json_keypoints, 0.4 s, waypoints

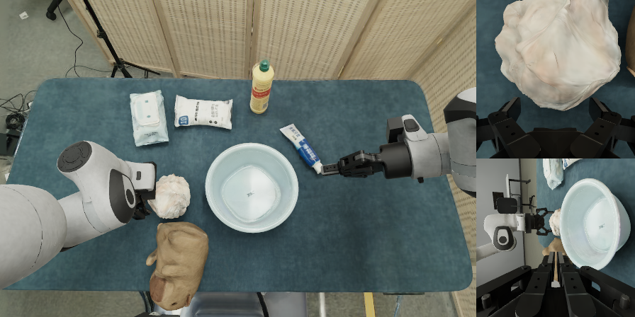R 467 -215 252, -7 90 -43, 4 -43 -90, 5. L 425 256 42, 1 -14 -99, -99 -13 0, 85. Camera 243 -10 852, 37 1 -93, 6 -100 1
{"right": {"points": [475.9, -322.9, 303.4, 466.8, -209.5, 263.4, 467.9, -220.1, 240.9]}, "left": {"points": [422.7, 272.5, 161.0, 372.5, 249.2, 42.3, 476.6, 263.2, 41.9]}}

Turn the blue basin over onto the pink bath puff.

{"right": {"points": [459.2, -315.7, 206.1, 462.1, -202.1, 156.6, 461.1, -240.4, 107.6]}, "left": {"points": [422.7, 272.4, 161.1, 372.4, 249.0, 42.4, 476.5, 263.1, 42.1]}}
